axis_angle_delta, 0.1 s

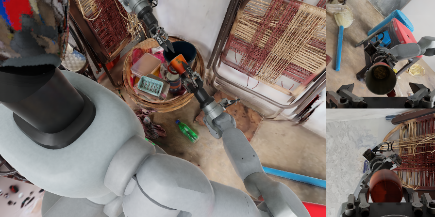R 444 17 538, 22 89 39, 9 38 -92, 57. L 462 82 572, -23 -87 -44, -72 -16 68, 97. Camera -28 -249 1122, 40 30 -86, 60 -80 0

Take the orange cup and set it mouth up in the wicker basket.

right position: 0.0 0.0 0.0; rotation: 0.66 -0.31 -0.68 0.1; gripper: 1.6
left position: -0.2 -0.8 -0.5; rotation: -0.57 -0.58 -0.58 0.6; gripper: 9.1
